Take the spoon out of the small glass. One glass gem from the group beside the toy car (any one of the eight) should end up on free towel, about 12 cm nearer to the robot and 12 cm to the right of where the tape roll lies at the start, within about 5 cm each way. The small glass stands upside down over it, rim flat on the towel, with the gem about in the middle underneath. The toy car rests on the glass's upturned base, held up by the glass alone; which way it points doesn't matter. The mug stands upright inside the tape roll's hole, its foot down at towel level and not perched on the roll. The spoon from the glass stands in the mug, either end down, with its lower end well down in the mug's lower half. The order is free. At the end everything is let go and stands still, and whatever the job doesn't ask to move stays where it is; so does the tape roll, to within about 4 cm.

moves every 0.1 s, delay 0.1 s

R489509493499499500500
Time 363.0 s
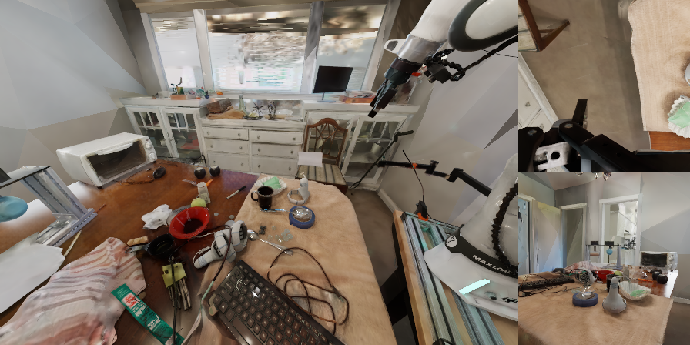C532 R607529406488593536451526417084e686474286

R478519487497498500500
R467528481496497500500
R459532478495498500500
R451538475495498501500
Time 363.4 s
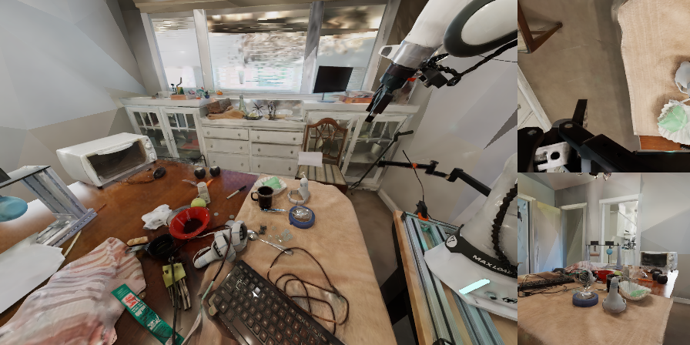C532 R602534402489594533454524415084e686473287

R445543472494497501500
R441548470494497501500
R440550469493497501500
R440551470493497501500
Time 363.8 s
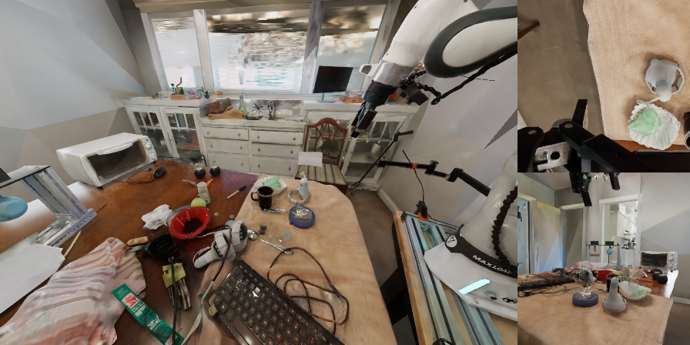C532 R587547393488596526458519411084e681469293

R440551471493497501500
R440551471493497501500
R439551471493497501500
R439552472493498500500
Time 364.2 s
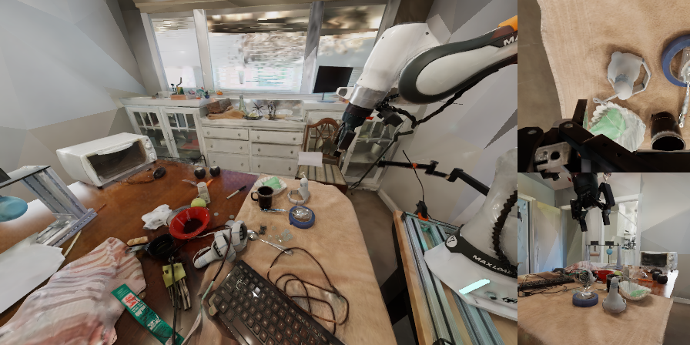C532 R571562383487597519463513408084e671465302

R439553473493498500500
R438553476493498500500
R437553478493498500500
R441551482494498500500
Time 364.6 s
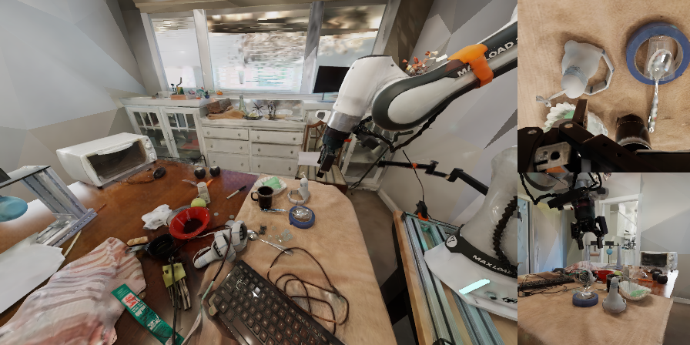C532 R555578373487598512467507406084e656462312

R444550484494499500500
R452544489496499500500
R458539493497499500500
R468529498
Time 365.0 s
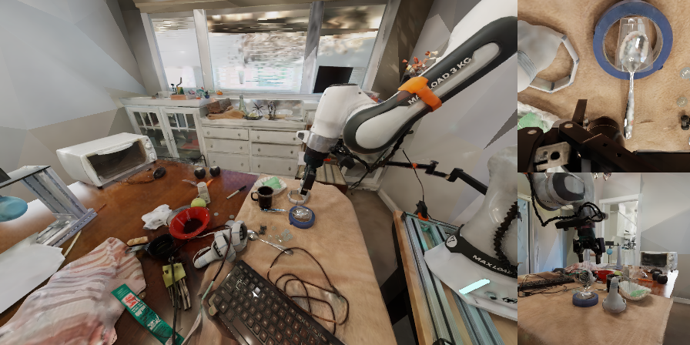C532 R542592367488599506469502405084e638463319

R475521501
R482511503
R487504502
R490499501
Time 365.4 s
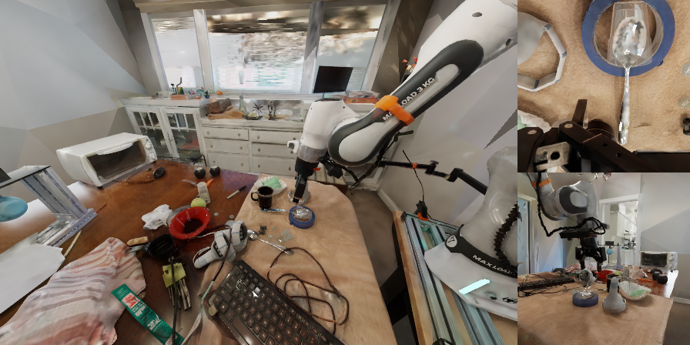C532 R537600367489599505470501405084e629465323

R492498501
R492497500
R493498500
R494498500
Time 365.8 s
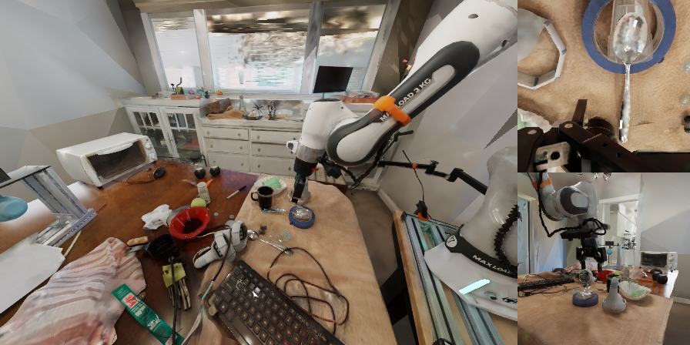C532 R536600367488599505470501405084e628466323

R496500500
R498501500
hold
hold
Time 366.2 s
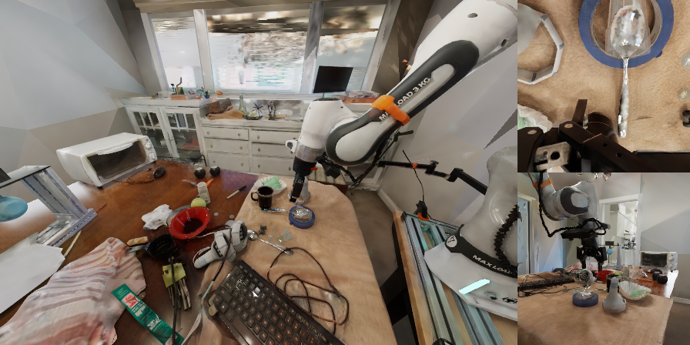C532 R535599367487599505469501405084e628466323

hold
hold
hold
R493511503500499502460
R486523506500499503460
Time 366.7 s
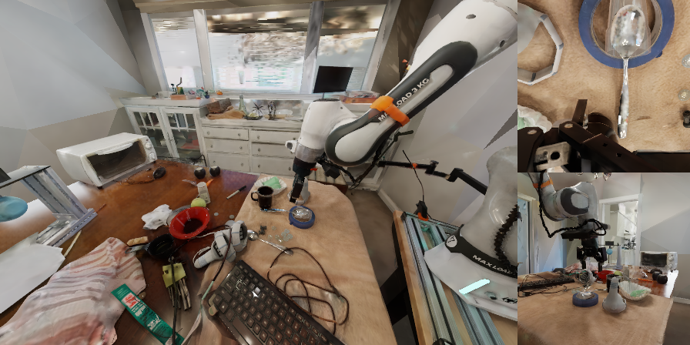C532 R534600367487599505469501405083e627466324

R482535507500498503460
R480542508501498503468
R482544508501499502476
R484542507501499502485
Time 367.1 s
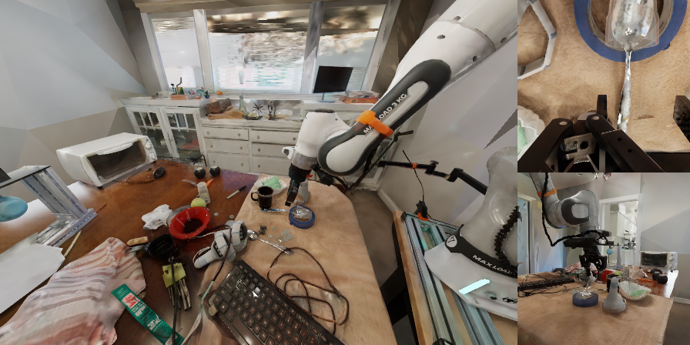C532 R530608368483598505471500404051e620469326

R489539506500499501494
R493537505
R496530505
R498523505
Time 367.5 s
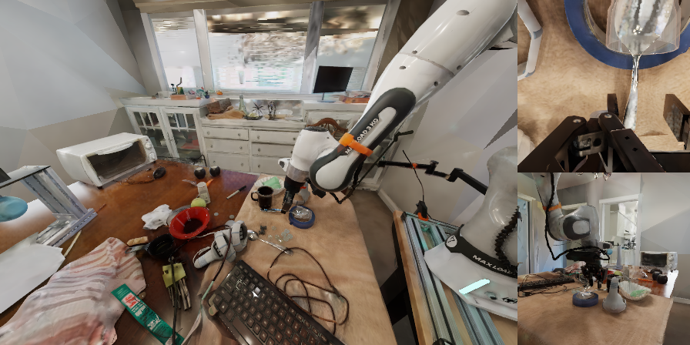C532 R527620369482598505472500404040e611475330

R498513504
R498506503
R499501503500500500460
R500499502500500501460
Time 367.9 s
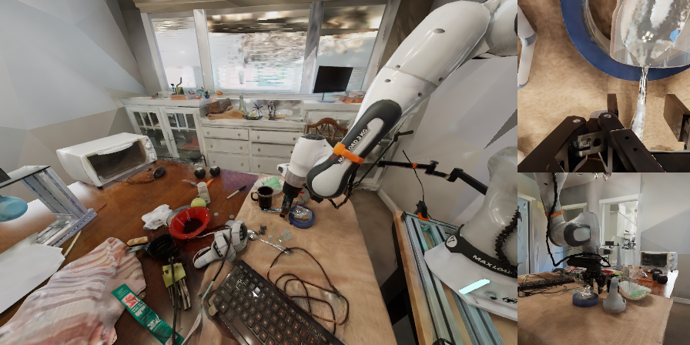C532 R526625370482598505472500404039e607478332

R501499502500500500463
R501499502500500500471
R501499502500500500480
R501499501500500500489
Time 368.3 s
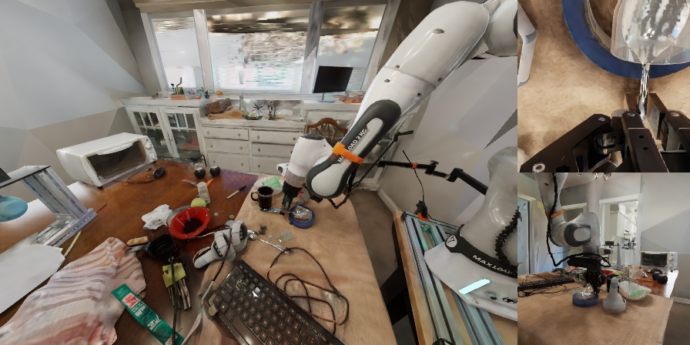C532 R526624370482598506472500404010e607478332

R501499501500500500491
R501499501500500500491
R501499501500500500491
hold
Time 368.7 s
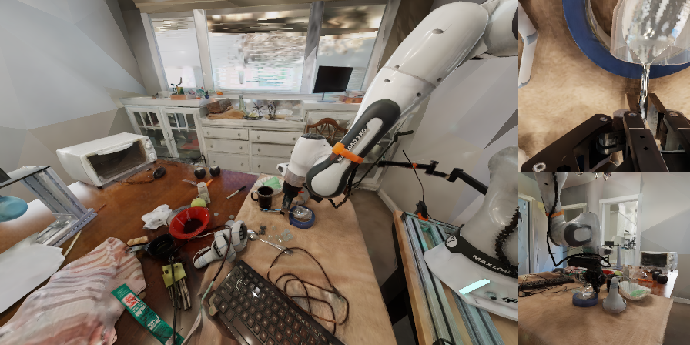C532 R526624370482598505471500404009e607478333

hold
hold
hold
R495495498501496505491
R490491497502493510491
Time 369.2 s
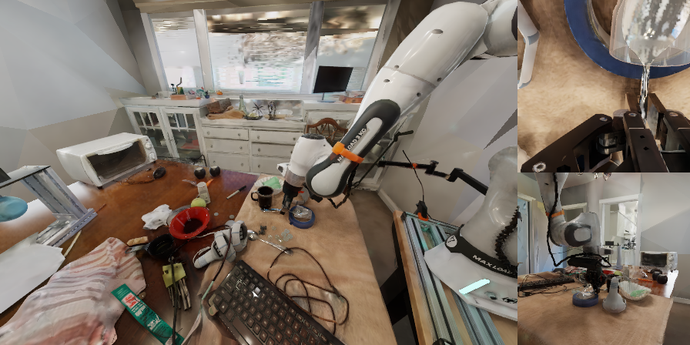C532 R526624370481598505472500404009e608478333

R485487496503489514491
R485485494503487517491
R481487492502482514491
R479490491501478511491
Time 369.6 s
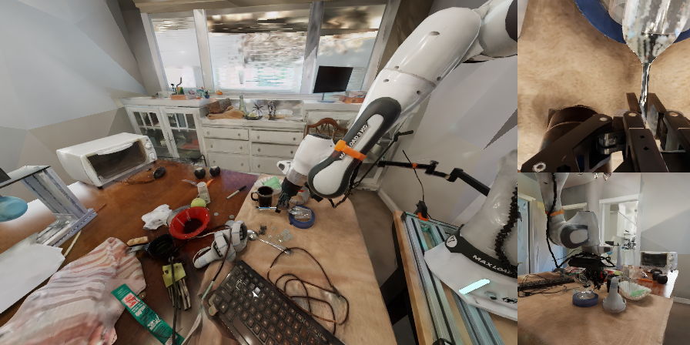C532 R520620369467594505484499401009e610478338

R475491491501473505491
R471492490501470500491
R481481495503474489491
R492469501505479480491
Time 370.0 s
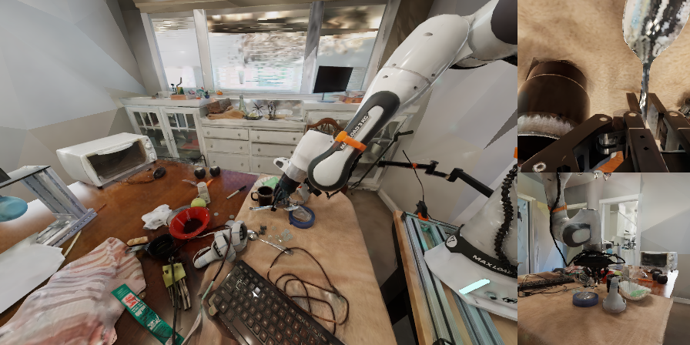C532 R514616367462592497511502401009e615478344

R503458509509485473491
R511449514512489470491
R514447518514492469491
R514451522514493468491
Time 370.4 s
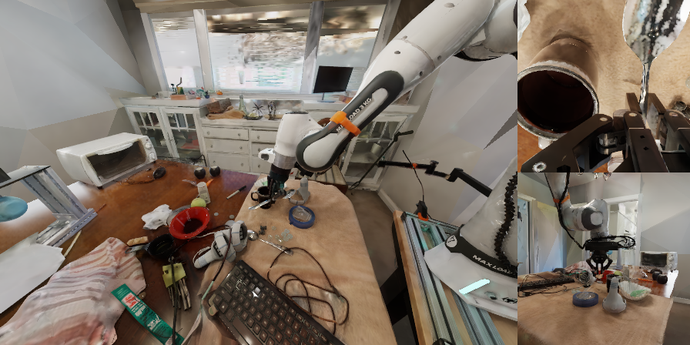C532 R514606370486599499531504405009e614476339

R513458527514494468491
R510464530514494468491
R505471534514494468491
R500477535514494468491
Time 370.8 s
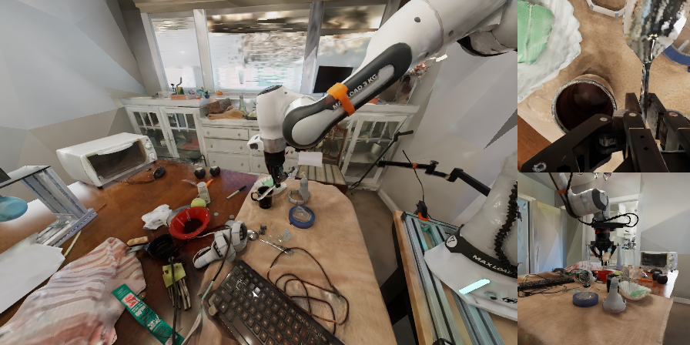C532 R520591378517598514543505410009e612476335

R496483536514494470491
R494487535512494471491
R493490531510494475491
R492491527509495478491
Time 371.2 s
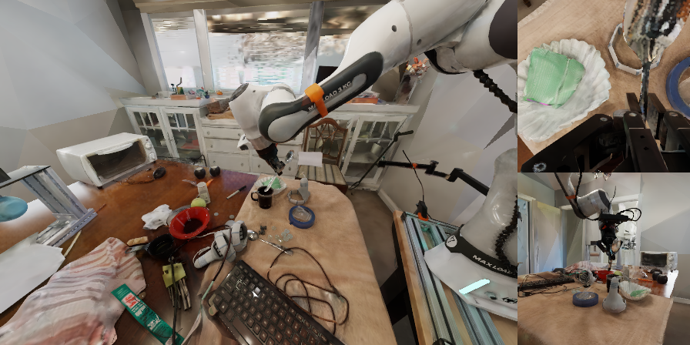C532 R522584388542586528551503414009e602484336

R492492519507496484491
R492493513506498488491
R493494506504499492491
R495495502503500495491
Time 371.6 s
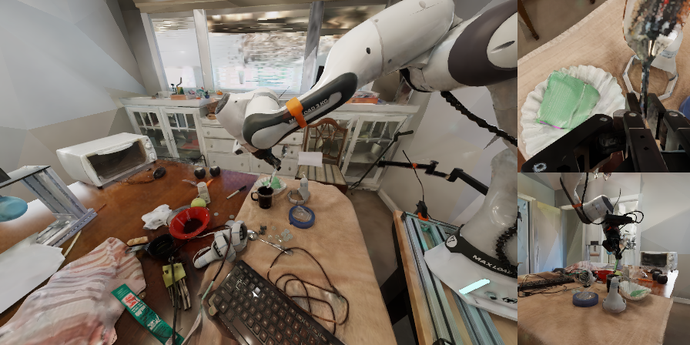C532 R522583395553577535555500417009e594492337

R496496499502500496491
R497496498502500497491
R497497497502500497491
R498497497502500497491
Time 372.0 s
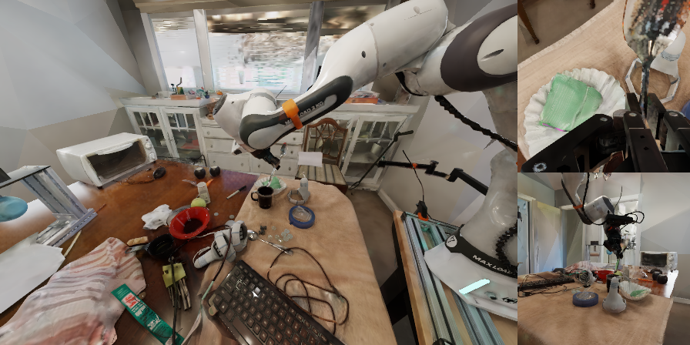C532 R521582396554576535555500417009e592494338

R497499497502500498491
R498500498
hold
hold
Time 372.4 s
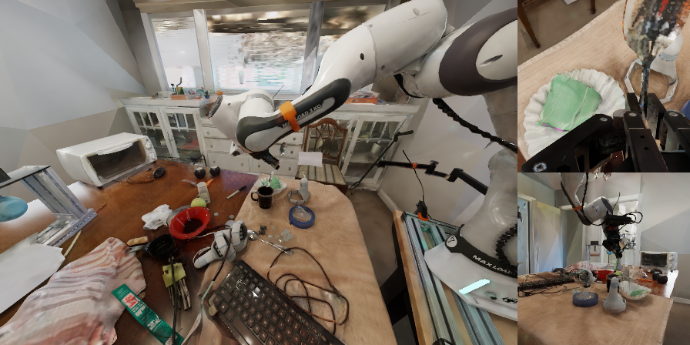C532 R520582395556574537556500417009e591495336

hold
hold
hold
hold
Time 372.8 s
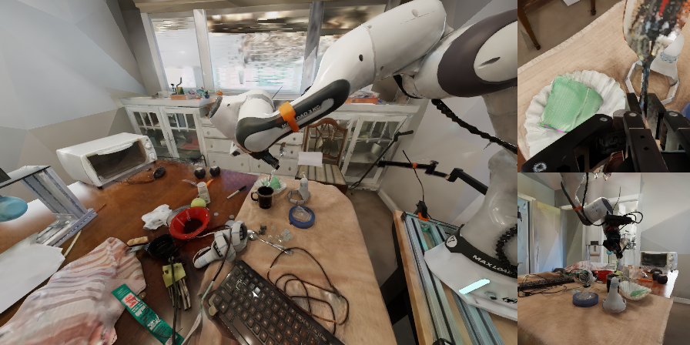C532 R521582395556574537555500417009e590495336

hold
R498512497
R495524495
R491539493
R487550491
R484553491
R482551492
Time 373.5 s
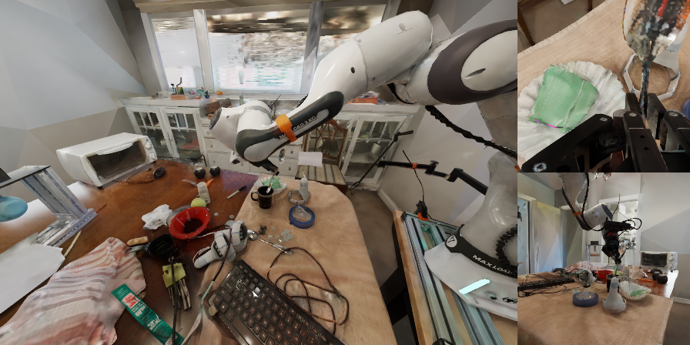C532 R520591394558573536555498417009e588499337

R483541495
R484531497501500503491
R487519500502500503527
R489510501502501503527
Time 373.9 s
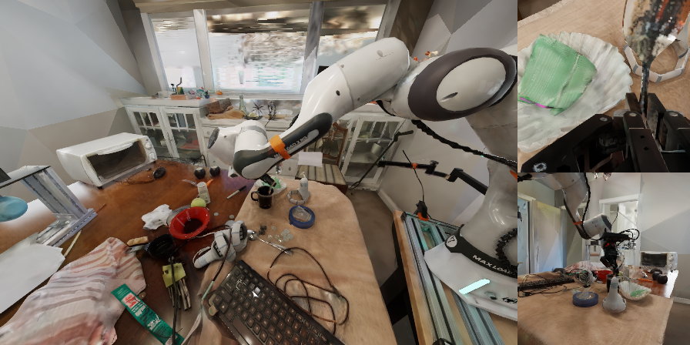C532 R518602391558573536556497417010e584505337

R491505501502501503526
R492503501502501503518
R494503500501501503509
R495504500
